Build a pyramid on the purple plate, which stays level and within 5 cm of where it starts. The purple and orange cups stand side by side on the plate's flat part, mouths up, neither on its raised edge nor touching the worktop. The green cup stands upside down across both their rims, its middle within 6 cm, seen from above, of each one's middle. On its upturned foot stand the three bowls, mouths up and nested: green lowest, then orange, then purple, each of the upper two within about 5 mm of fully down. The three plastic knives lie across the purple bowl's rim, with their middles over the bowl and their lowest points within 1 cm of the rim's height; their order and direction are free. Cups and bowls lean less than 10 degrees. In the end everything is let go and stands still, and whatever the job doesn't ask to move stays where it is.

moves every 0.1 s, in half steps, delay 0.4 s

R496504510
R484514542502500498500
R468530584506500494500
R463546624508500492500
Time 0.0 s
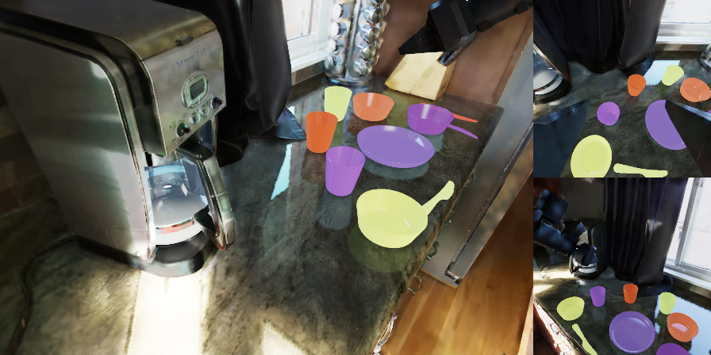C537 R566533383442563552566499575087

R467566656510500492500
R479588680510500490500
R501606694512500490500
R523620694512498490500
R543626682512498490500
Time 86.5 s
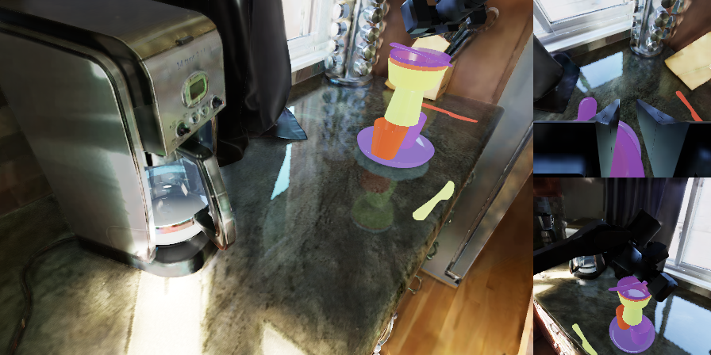C537 R596545449475567570594500533019

R496498498
hold
hold
hold
hold
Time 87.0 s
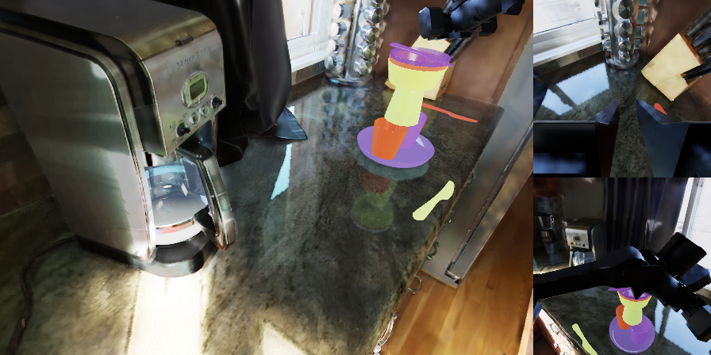C537 R612549465479561576597501526019

hold
R516530522
R558598570498496496500
R617684611494494494500
R655740611492492494500
R652732575494492498500
R608660537496494498500
R546568514
R506508504
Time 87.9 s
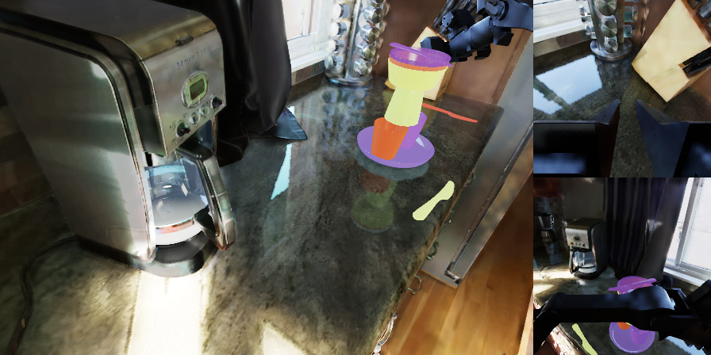C537 R627574479478563574596500529019

R496494500
hold
hold
hold
hold
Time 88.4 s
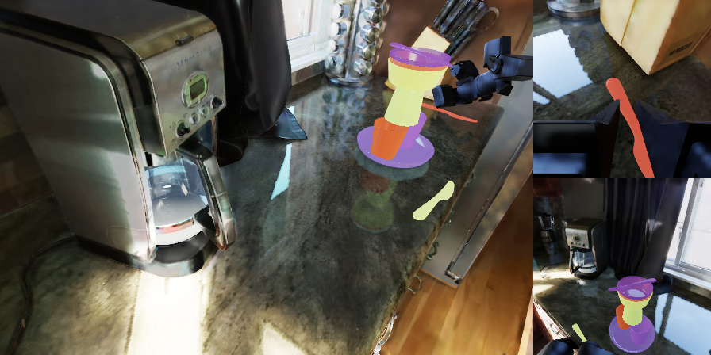C537 R644601486476565572595500532019

R500504500500500500517
R498506500502500500517
R502512500500500500507
R500512500
R500508500
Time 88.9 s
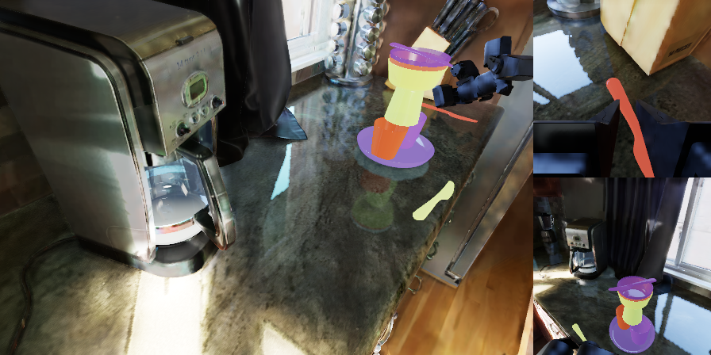C537 R645601486476565572595500532024

R500510500
R500514500
R500510500
R500510500
R500510500
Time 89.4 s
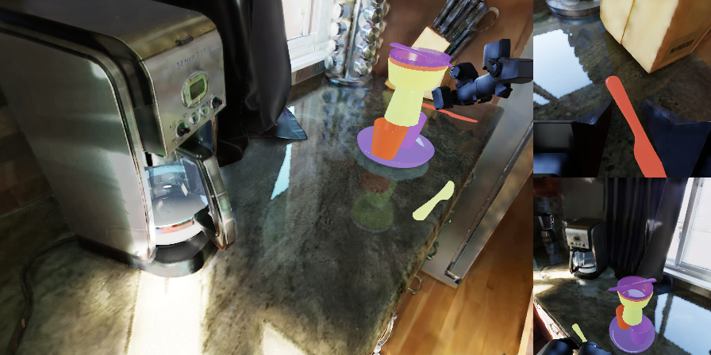C537 R645603486476565572595500532036

R500510500
R500510500
R500506500
hold
hold
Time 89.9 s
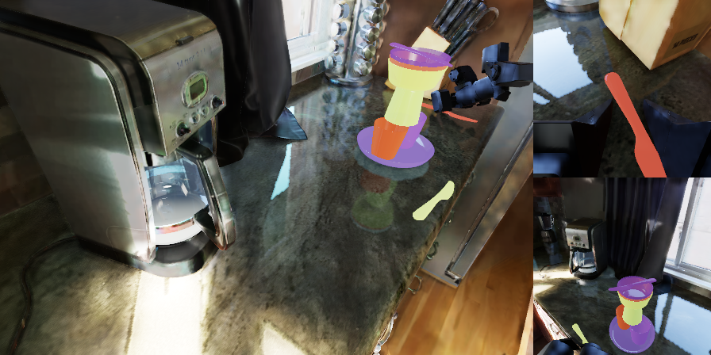C537 R645605486476565572595500532036

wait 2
R500500500500500500495
R498502498500500500495
R500500500500500500492
R500502500500502500492
R500498500500500500495
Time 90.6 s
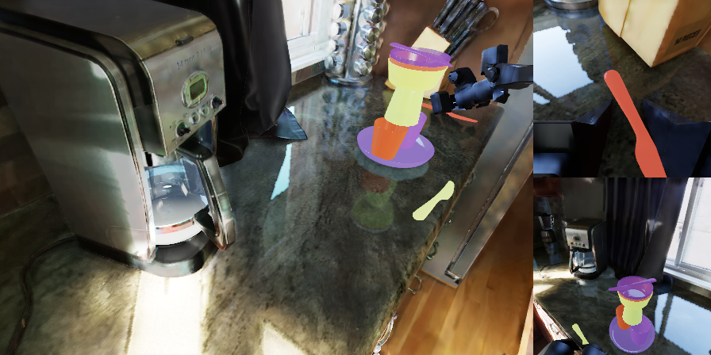C537 R645606486476565572595500532034

R502500500500500500492
R498498500500500500492
R500498500500500500493
R498502500500500500494
R502498500500500500495
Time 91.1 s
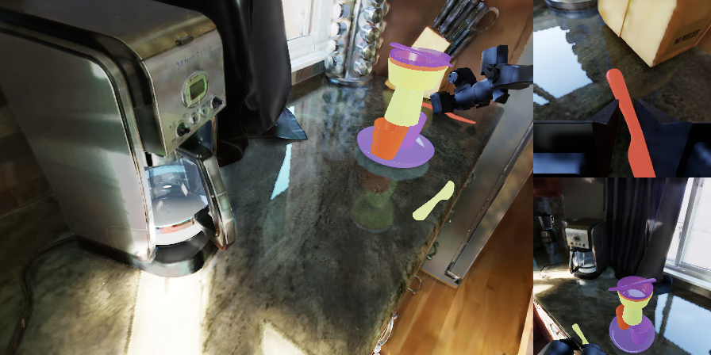C537 R645606486476565572595500532019

R500500500500500500495
R500486500500500500506
R500476500
R502468500
R500480500
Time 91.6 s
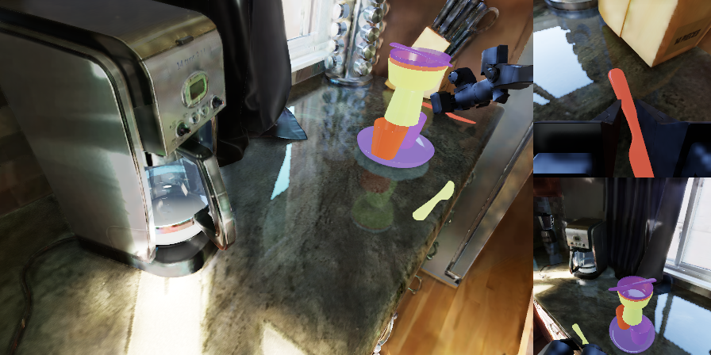C537 R645606486476565572595500532015

R500494500
hold
hold
hold
hold
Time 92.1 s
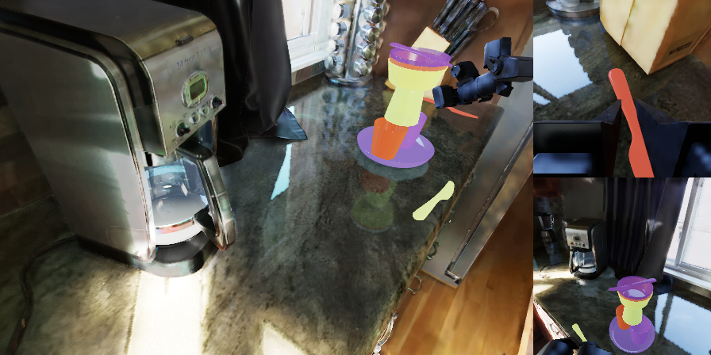C537 R645601486476565572595500532015

hold
R482474496500502500500
R436408484502508500500
R384328457504516502500
R354274419508520504500
R361272387510520506500
R391310379510518508500
R441380410508514506500
R478452460504506502500
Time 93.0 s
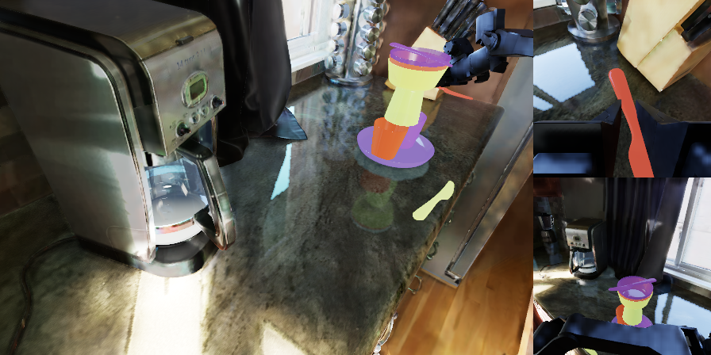C537 R629579480481564574597500525015

R498494492
R500504502
hold
hold
hold
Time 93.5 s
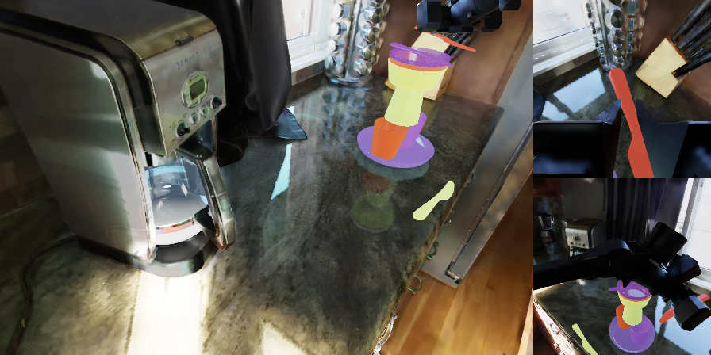C537 R610545461487558580599502515015

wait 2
R472494468496502500500
R419488394488504498500
R393482333486506494500
R423482350490504494500
R472494428496502496500
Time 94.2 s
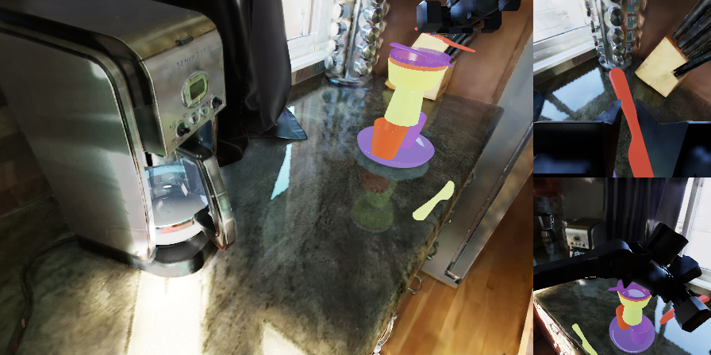C537 R610545460487559580599501515015

R498502484
hold
hold
hold
R500508500
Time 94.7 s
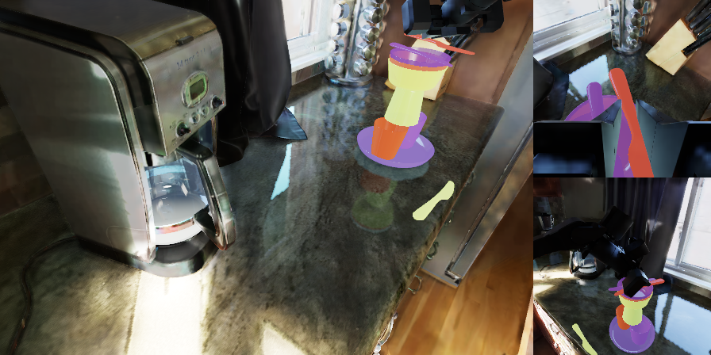C537 R594542433492565576599499512015

R500524500
R500528502498498498500
R500516500
hold
hold
hold
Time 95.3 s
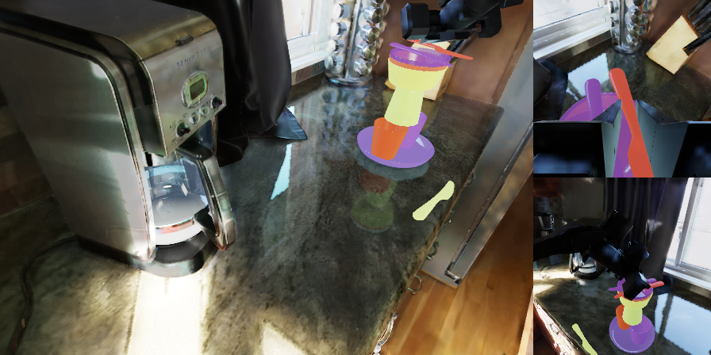C537 R594545433492565576599498512015

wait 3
R500500500500500500514
R500500502500500500508
R500488502
R500476500500500500494
R500470498
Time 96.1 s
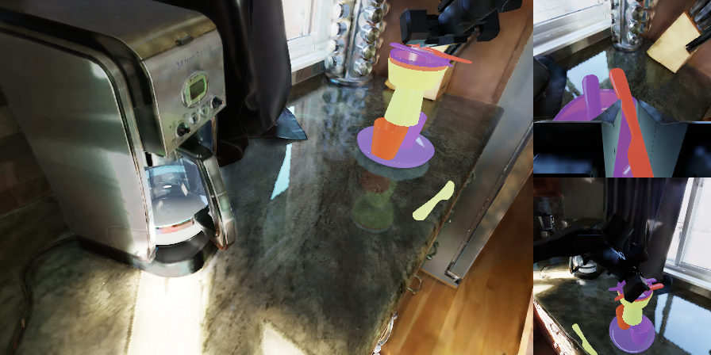C537 R594546433492565575599498513017

R500484500
R500496500
hold
hold
hold
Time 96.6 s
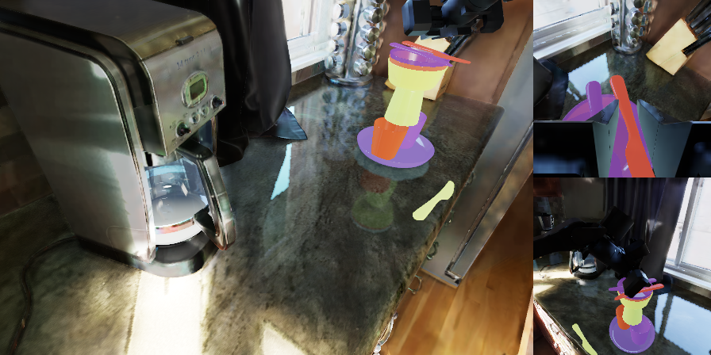C537 R594542433491565575599498513021

hold
R496498490
R484498462500494502500
R468496428502488504500
R461500398502484504500
R463510380502482506500
R473520372502480506500
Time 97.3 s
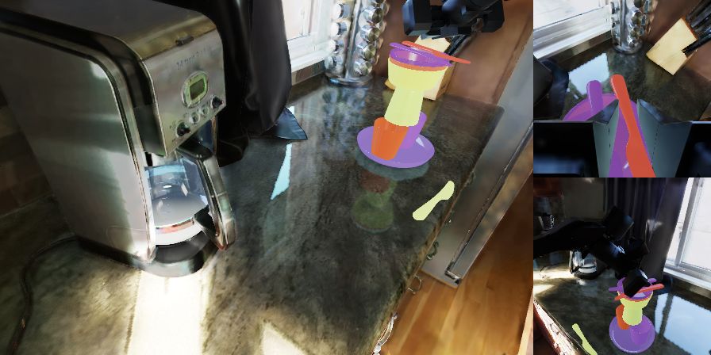C537 R593542432491565575599498514021

R481528378502478506500
R489534394502480504500
R496530418502486504500
R500520450502492504500
R502508480
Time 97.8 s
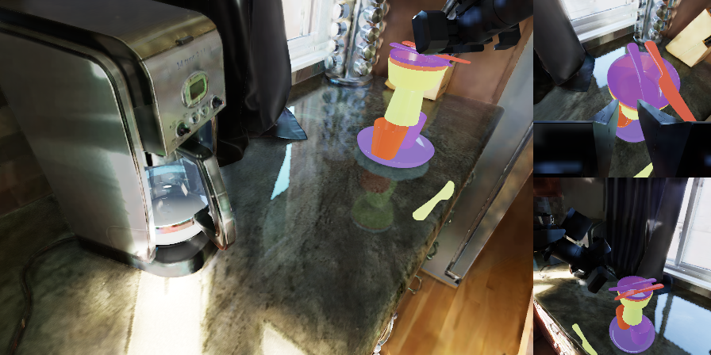C537 R585543405476563574596502529021

hold
hold
hold
hold
hold
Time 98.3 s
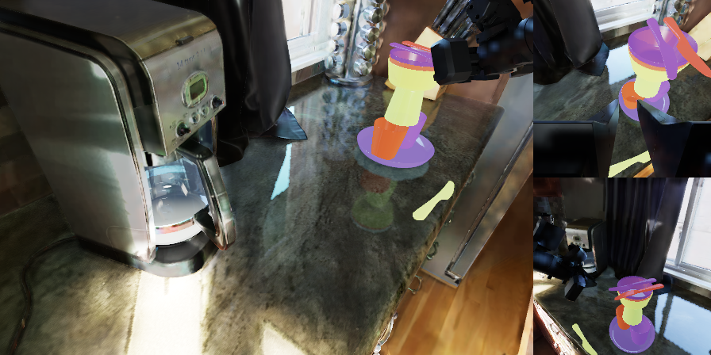C537 R585548390468561572593504537021

R498512498496500500500
R494546490490502498500
R492592478482506496500
R494630466474510492500
R502650456472512490500
R514656446472514488500
R524652442474514488500
R532632446480512488500
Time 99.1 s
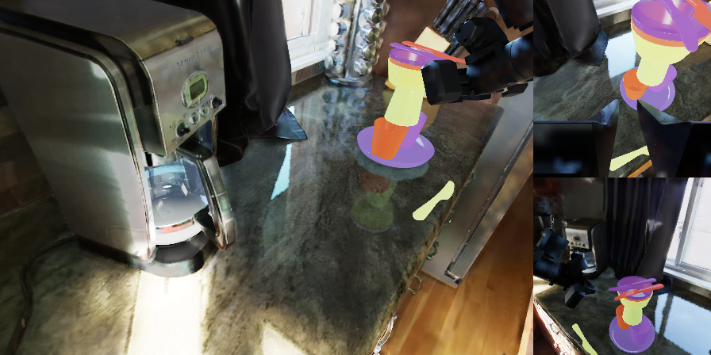C537 R584560387471568567594505535021

R530604454486510490500
R522562472492506492500
R510524488
R502506498
hold
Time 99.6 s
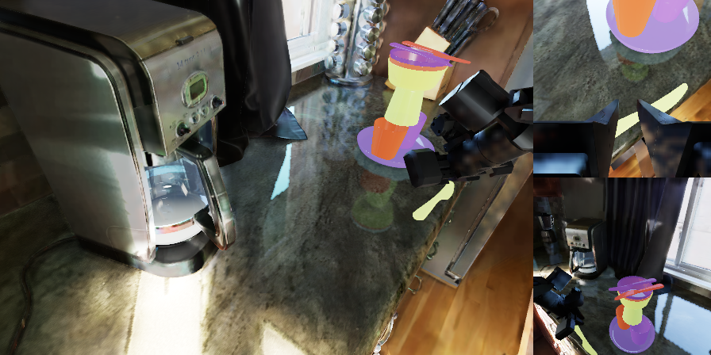C537 R589595374485583554597502524021

hold
hold
R502500500500500500540
R500500500500500500540
R500504500500500500537
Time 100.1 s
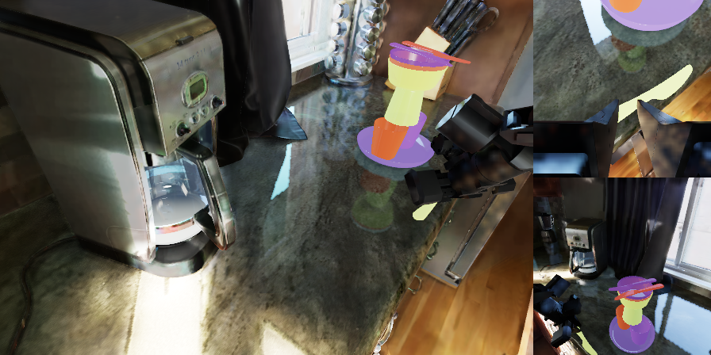C537 R591601371488584552598500522021

R500506500500500500515
R500510500
R500510500
R502508502
R500508500
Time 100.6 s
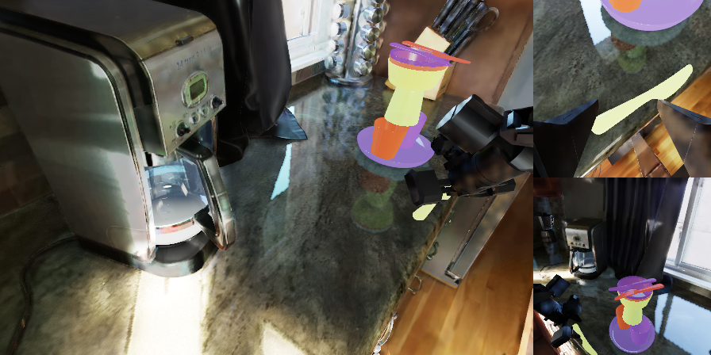C537 R591601371488584552598500522070

R500508500
R500510500
R500510500
R500510500
R500508500
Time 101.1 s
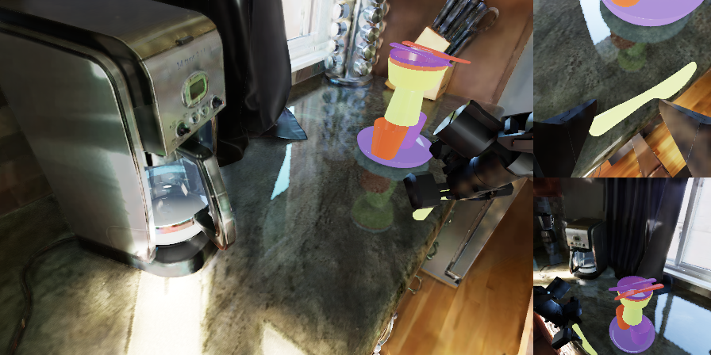C537 R591603371488584552598500522072

R500508500
R500506500
R502504500
hold
hold
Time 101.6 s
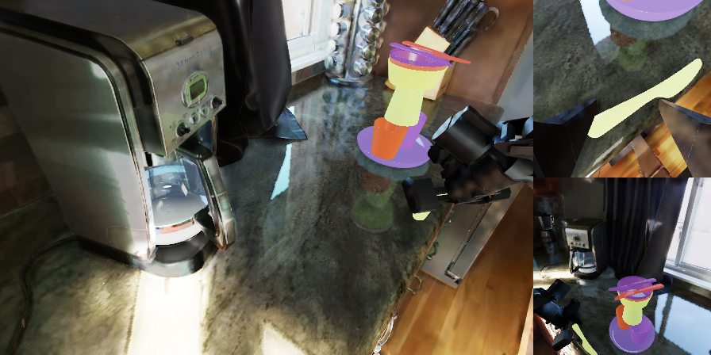C537 R591605371488584552598500522072

hold
R500500502500500500495
R500500500500500500495
R500500500500502500492
R500500500500500500492
R500500500500500500495
R500500500500500500492
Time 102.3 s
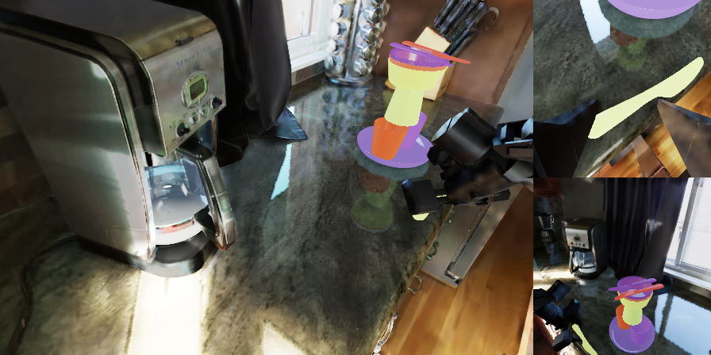C537 R591606371488584552598500522066

R500500502500500500492
R500500500500500500492
R500500500500500500492
R498500500500500500492
R500500500500500500492
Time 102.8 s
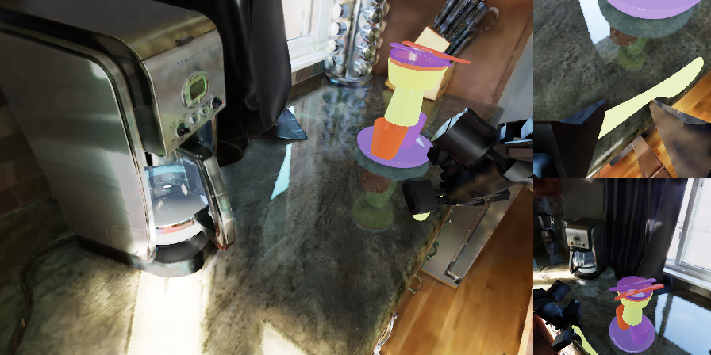C537 R591606371488584552598500521046

R500500500500500500492
R500500500500500500492
R500500500500500500492
R500500500500500500492
R500500500500500500493
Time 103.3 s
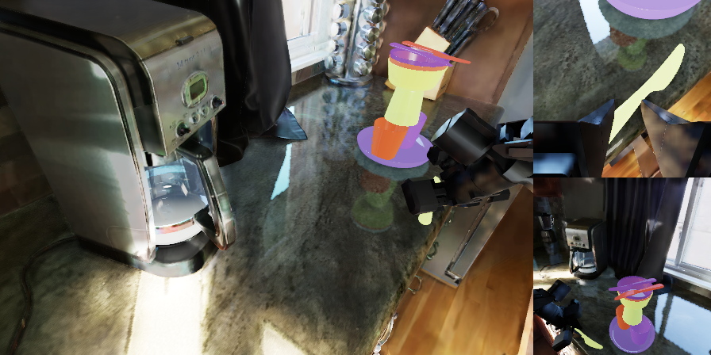C537 R591606371488584553598500521025

R500500500500500500495
R500500500500500500495
R500500500500500500493
R500500500500500500495
R500500500500500500495
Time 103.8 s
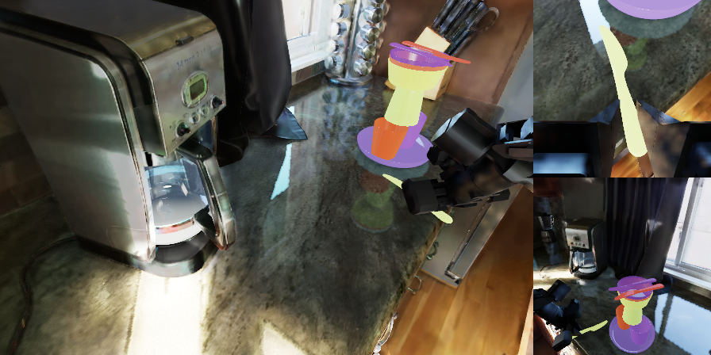C537 R591606371488584552598500521017

R502500500500502500506
hold
hold
hold
hold
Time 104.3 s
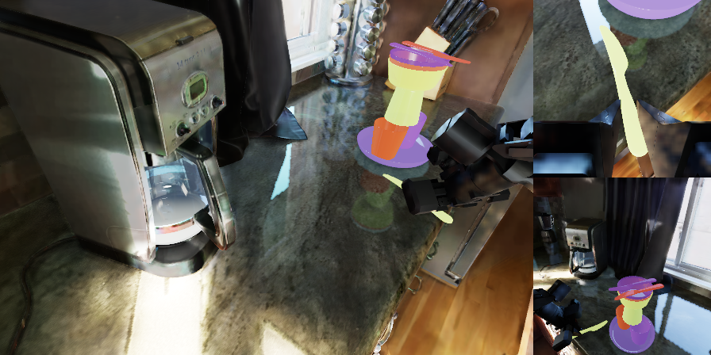C537 R591606371488584552598500521016

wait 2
R500488500
R498476500
R500470500
R500482500
R500492500
hold
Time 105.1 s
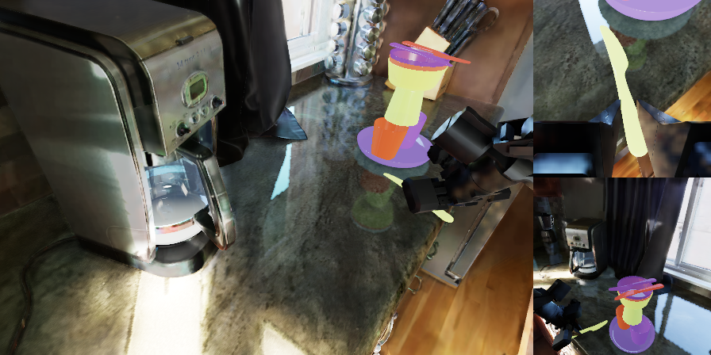C537 R591605371489584553598500521016

hold
hold
hold
R498496504
R488478510502500502500
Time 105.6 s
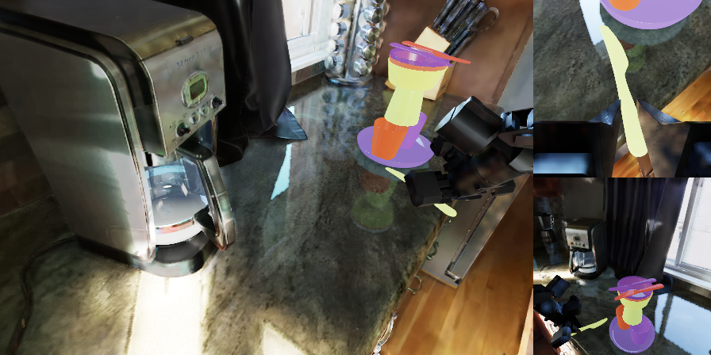C537 R591601371489584553598500521016

R482456520502500504500
R474436528504500504500
R470418536506500504500
R468406540506500506500
R470398544506502506500
R474394544506502506500
R478396540508502506500
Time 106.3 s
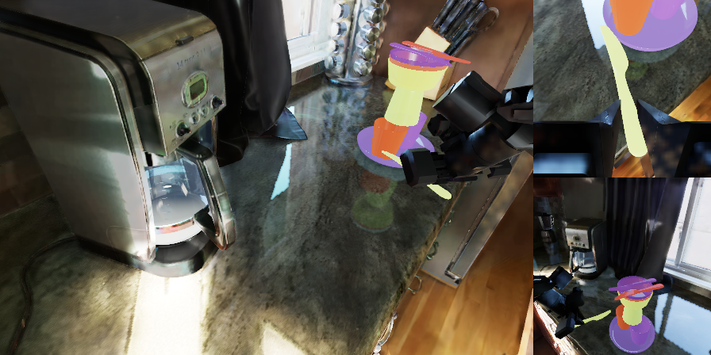C537 R586591376487583554598502521016

R484402536508502506500
R488408532508502506500
R494420528506502504500
R496434522504500504500
R498452516504500502500
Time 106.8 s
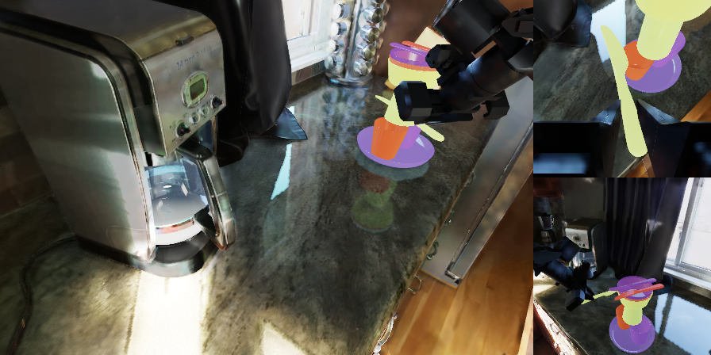C537 R580566386483578560598507519016

R498472510
R500492504
hold
hold
hold
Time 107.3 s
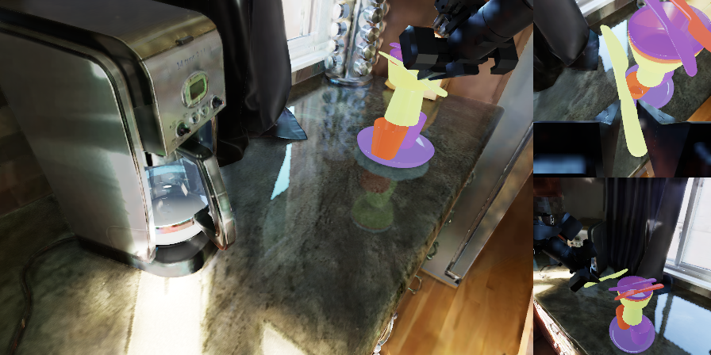C537 R578549392481575564598509519016

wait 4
R500498504
R502488518498500496500
R506478534498502492500
R512472546496504488500
R516474552494504488500
R520478552494502488500
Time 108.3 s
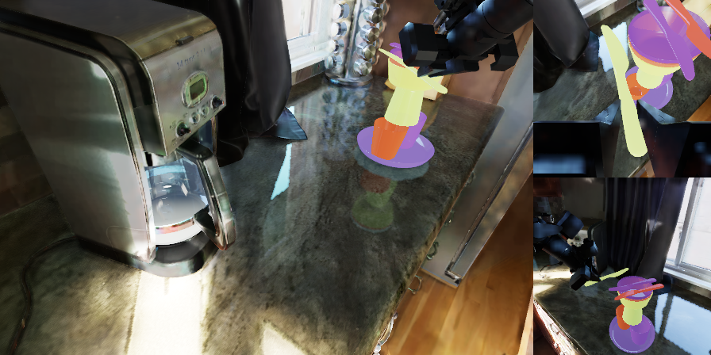C537 R578548393481575563598508519016

R520484548494502488500
R520488538496502490500
R514494524496502494500
R504498510
hold
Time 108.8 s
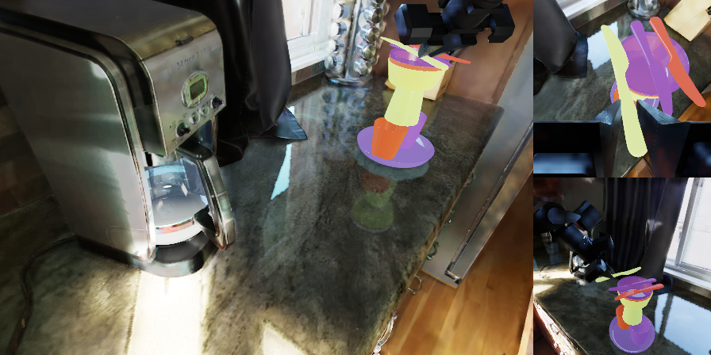C537 R582543405491579560599499516016

hold
hold
hold
R500508500
R500522500502498500500
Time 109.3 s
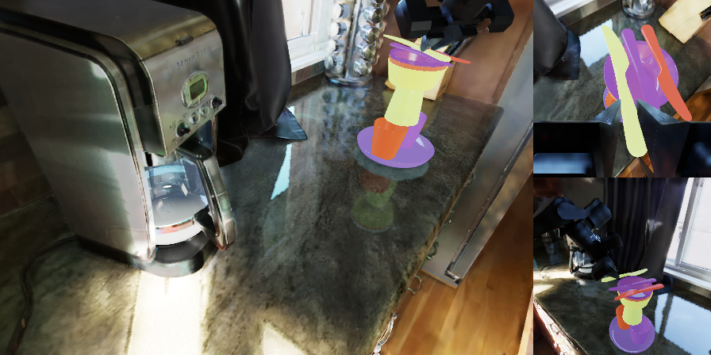C537 R584542409494581558599496516016

R500528500
R500518500
hold
hold
hold
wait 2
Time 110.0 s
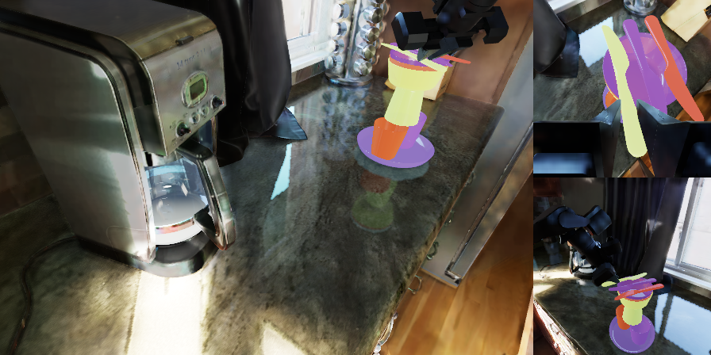C537 R584546409494581559599496516016

hold
R502498500500498500514
R500498500500498500507
R500488500
R500476500500500500495
R502472500500500500505
R502484500
hold
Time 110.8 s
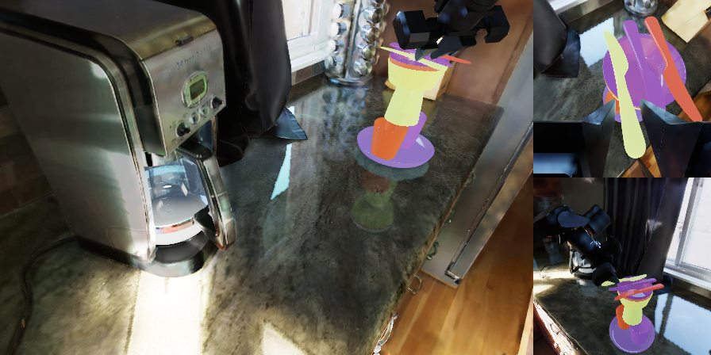C537 R584545409493581559598496517023

hold
hold
hold
R504490494504500502540
R506482488508500506540
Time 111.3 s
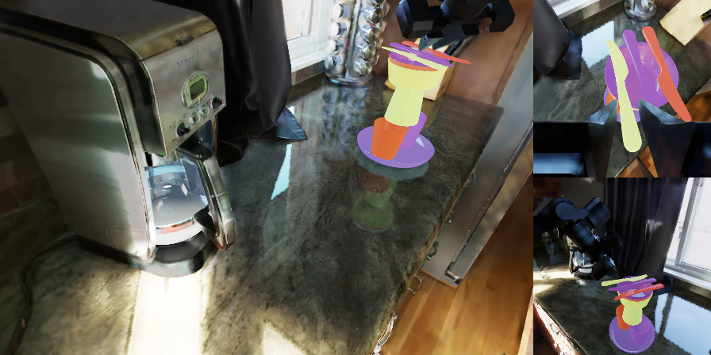C537 R584541409493581559598496517024

R508476484512500506540
R508474484512500506527
R510476484512500506513
R510474486512500506500
R506482490508500504500
R506482490508500504500
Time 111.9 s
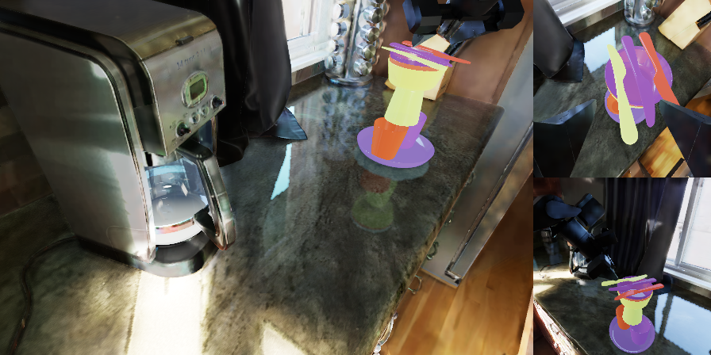C537 R585538407491577563598498517078

R508480486510500506500
R510474484512500508500
R508474486510500508500
R508474486510500508500
R510476484510500506500
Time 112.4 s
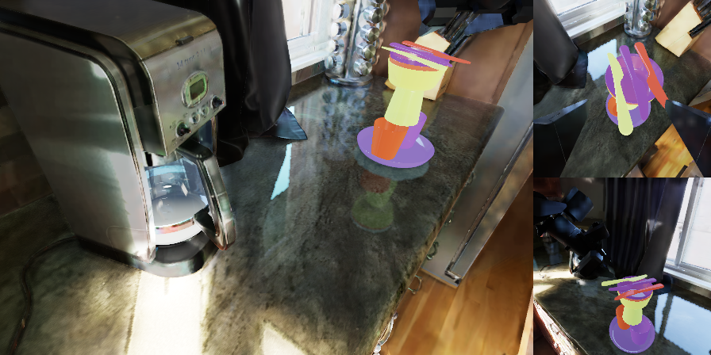C537 R587533404488571570599501517086

R506484488508500504500
R502492496
hold
hold
hold
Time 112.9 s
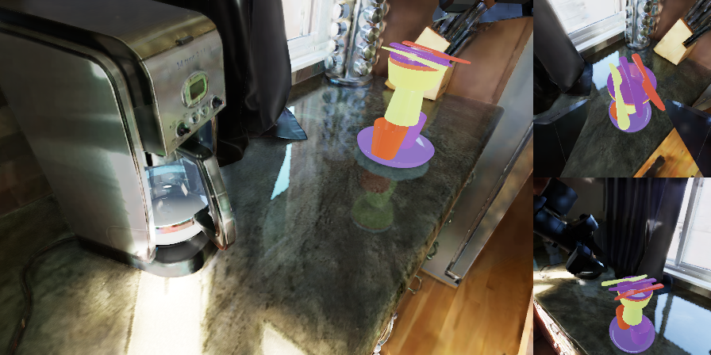C537 R589526400483563576598505517086

hold
hold
hold
hold
hold
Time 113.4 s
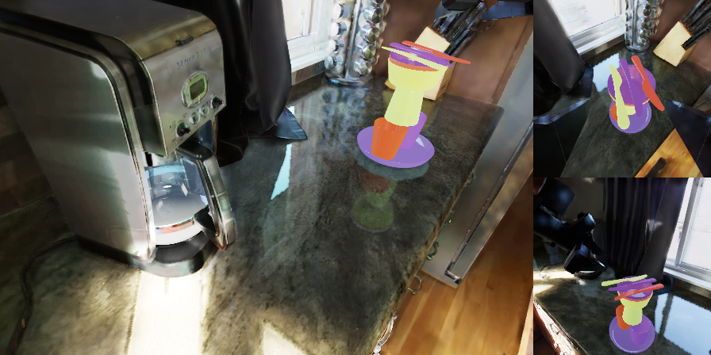C537 R589526400483562576598505517086

hold
hold
hold
hold
hold
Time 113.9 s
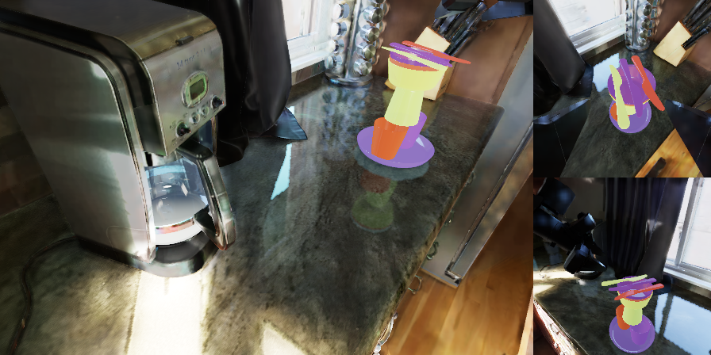C537 R589526400483562576598505517086

hold
hold
hold
hold
hold
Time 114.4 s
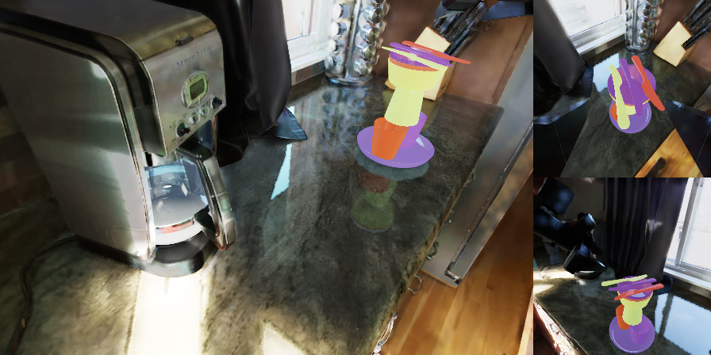C537 R589526400483562576598505517086

done
